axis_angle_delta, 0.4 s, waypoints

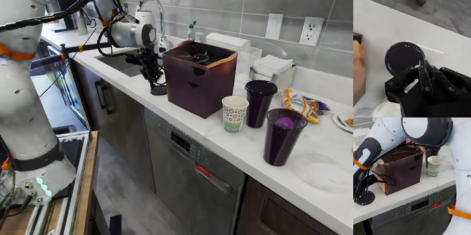R 383 464 19, 1 1 -100, -70 71 0, 8. Camera 300 -537 478, 16 82 -55, 97 -22 -4

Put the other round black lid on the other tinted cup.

position: -1.9 0.7 13.9; rotation: -0.72 0.69 0.00 0.6; gripper: 0.0
